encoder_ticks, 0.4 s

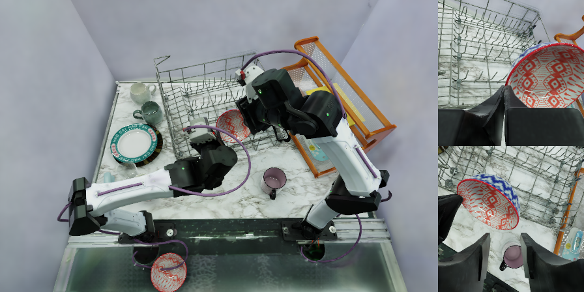R joints 54 93 132 -80 20 5, 245 -62 401, 67 37 -64, 58 -80 14, 40. L joints -73 73 65 -16 -72 -50, 243 40 318, 99 0 -13, 6 -90 44, 2. Camera -166 43 956, 50 -1 -87, -2 -100 1
2660,3111,3547,1133,2270,2109,40,1218,2881,2791,1861,1233,1483,2

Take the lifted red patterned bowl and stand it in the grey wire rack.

2668,3117,3574,1102,2304,2136,39,1217,2882,2791,1914,1209,1484,0
